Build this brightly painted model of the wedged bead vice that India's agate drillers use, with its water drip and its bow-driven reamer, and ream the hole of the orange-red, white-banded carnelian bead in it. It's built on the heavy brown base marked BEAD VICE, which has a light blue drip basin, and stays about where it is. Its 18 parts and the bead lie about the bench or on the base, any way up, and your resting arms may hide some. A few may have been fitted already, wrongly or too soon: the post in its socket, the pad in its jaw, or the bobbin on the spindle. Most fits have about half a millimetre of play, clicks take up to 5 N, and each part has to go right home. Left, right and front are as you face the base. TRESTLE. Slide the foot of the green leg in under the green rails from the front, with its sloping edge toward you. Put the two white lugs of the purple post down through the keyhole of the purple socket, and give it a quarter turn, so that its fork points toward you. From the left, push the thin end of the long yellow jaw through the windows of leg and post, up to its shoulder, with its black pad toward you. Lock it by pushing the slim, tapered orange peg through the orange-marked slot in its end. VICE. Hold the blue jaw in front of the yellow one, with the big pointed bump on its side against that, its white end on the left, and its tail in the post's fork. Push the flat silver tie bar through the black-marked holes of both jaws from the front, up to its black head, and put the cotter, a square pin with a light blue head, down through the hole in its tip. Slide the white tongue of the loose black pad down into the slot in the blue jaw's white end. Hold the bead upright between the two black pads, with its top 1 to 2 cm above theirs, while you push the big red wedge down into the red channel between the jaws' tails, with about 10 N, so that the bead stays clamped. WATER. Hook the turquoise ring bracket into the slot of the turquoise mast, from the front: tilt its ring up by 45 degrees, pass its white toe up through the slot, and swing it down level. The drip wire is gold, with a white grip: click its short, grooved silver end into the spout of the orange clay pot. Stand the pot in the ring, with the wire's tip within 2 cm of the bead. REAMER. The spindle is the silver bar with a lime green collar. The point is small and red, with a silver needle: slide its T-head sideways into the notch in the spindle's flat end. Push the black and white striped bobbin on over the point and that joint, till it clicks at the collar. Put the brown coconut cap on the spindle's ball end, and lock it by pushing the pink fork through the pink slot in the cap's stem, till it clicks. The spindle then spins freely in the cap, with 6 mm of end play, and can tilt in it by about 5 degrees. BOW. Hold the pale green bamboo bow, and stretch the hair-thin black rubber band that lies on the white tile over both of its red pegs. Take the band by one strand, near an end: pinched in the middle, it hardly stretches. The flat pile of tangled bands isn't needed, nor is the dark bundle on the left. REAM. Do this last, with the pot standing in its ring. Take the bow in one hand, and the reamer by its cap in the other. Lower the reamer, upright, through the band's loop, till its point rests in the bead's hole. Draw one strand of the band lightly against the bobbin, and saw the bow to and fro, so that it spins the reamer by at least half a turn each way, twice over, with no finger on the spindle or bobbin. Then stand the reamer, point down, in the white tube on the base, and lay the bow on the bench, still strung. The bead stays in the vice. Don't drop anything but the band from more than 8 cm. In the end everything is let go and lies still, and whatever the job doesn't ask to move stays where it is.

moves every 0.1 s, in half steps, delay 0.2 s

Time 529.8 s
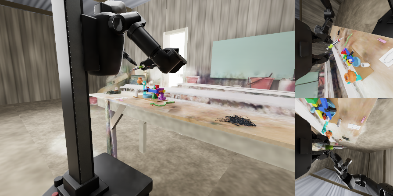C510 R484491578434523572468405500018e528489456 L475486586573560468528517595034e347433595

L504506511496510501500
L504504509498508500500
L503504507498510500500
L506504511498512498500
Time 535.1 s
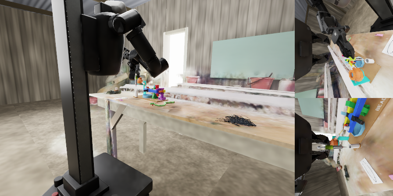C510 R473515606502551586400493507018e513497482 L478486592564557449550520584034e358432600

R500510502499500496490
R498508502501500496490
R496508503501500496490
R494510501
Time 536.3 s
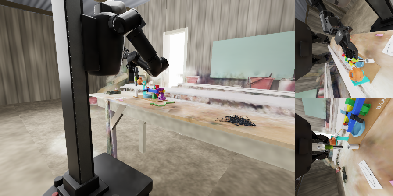C510 R472519607505550586400499507018e514496483 L478486592564557449550520584034e358432600

hold
R500504500500504500490
R500508500500506500490
R496512499
R500514500
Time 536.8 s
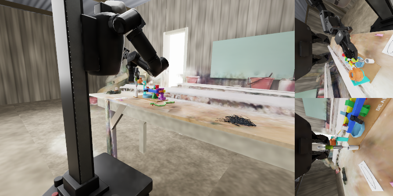C510 R473520607507550586400499509018e514496483 L478486592564557449550520584034e358432600

R500512500
R500512498
R500512500
R500512500
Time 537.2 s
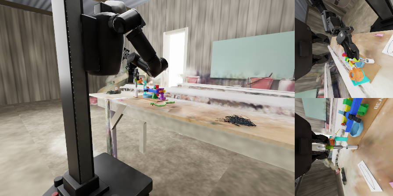C510 R472522607508550586400499509018e513497482 L478486592564557449550520584034e358432600

R500510500e508494500
R500508498e510494500
R502508500
R502508500
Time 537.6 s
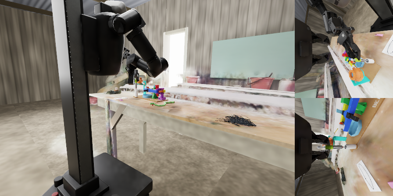C510 R472524607507550586400499509018e513496482 L478486592564557449550520584034e358432600

R502508502
R502506500
R500508500
R500508500
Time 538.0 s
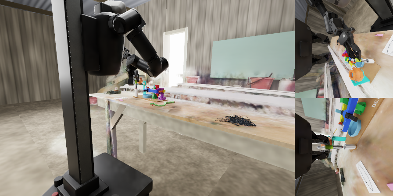C510 R472525607508550586400499509018e514496482 L478486592564557449550520584034e358432600

R500510498
R500510500
R500508500
hold
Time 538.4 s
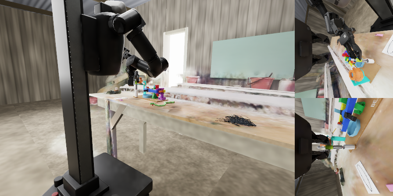C510 R472527607508550586400499509018e514496482 L478486592564557449550520584034e358432600

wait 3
R500502500
R500506500502502500490
R498508498
R496512499
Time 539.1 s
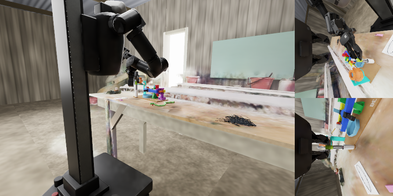C510 R472528607508550586401499510018e513497481 L478486592564557449550520584034e358432600

R498508500
R500508500
R498508500
R500510500
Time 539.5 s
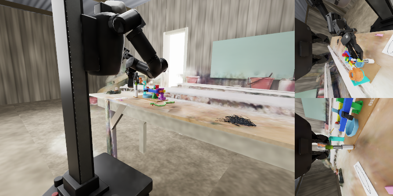C510 R472530607509550586401499510018e513497481 L478486592564557449550520584034e358432600

R500510500
R500508498
R500508498e507494503
R500506500e507494505
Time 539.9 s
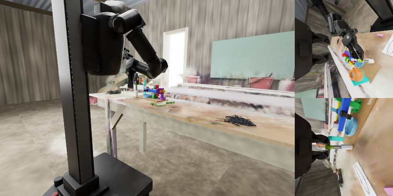C510 R472531607509549586401499510018e513498480 L478486592564557449550520584034e358432600

hold
hold
hold
hold
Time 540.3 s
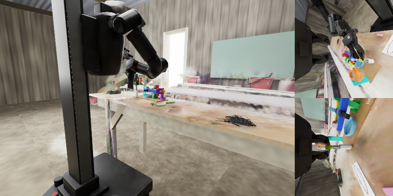C510 R472532607509550586401499510018e513497481 L478486592564557449550520584034e358432600

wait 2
R500504500
R500508500
R500510500
R500512498
R500510498
R500510498
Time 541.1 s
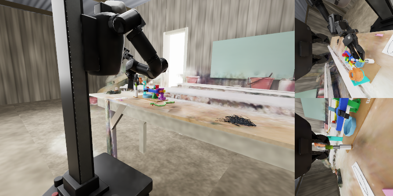C510 R472533607509549587401499510018e513497481 L478486592564557449550520584034e358432600

R500510498
R500512498
R500512498
R500512498
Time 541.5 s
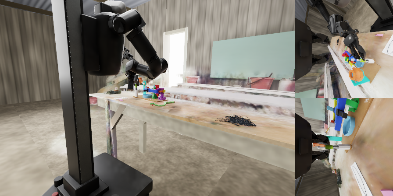C510 R472535607509549587401499510018e513498480 L478486592564557449550520584034e358432600

R500510498
R500510500
R500508500
R498504498
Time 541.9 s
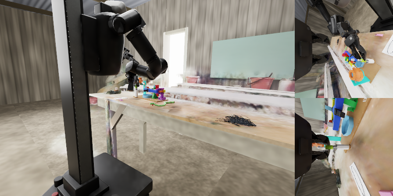C510 R472537607509549586401499510018e513498480 L478486592564557449550520584034e358432600

Re505494505
Re505494505
hold
hold
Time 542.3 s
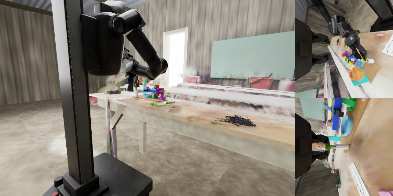C510 R472537607508550586401499510018e513498480 L478486592564557449550520584034e358432600

hold
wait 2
R500500500498500500517
R500500500500500500517
R500500502500500500515
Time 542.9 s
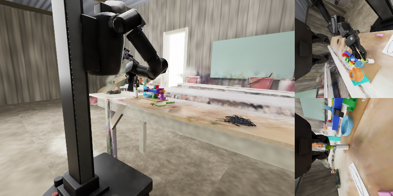C510 R472538607508550586401499510019e513497480 L478486592564557449550520584034e358432600

R500502500500500500506
hold
hold
hold
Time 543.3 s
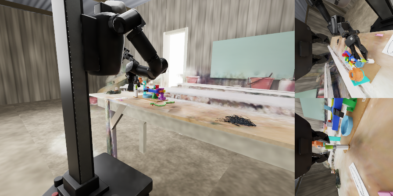C510 R472537607509550586401499510034e513497480 L478486592564557449550520584034e358432600

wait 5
L500500500500500500540
L500500498500500500540
L500500498500500500531
L502500500500500500513
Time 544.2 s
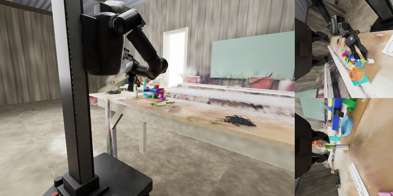C510 R472537607509550586401499510034e513497480 L478486592564557449550520584053e358432600

hold
hold
hold
hold
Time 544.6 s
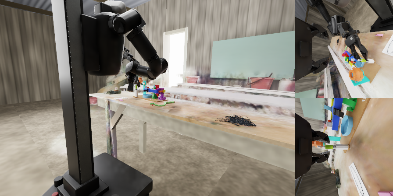C510 R472537607509550586401499510034e513497480 L478486592564557449550520584075e357432600

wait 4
L500510520498490500500e493504497
L494538578494468499500e480512493
L471582658490438500500e461524485
L424630726489414504500e447534477
L361666758490400512500e440536471
L393612654494438511500e462522481
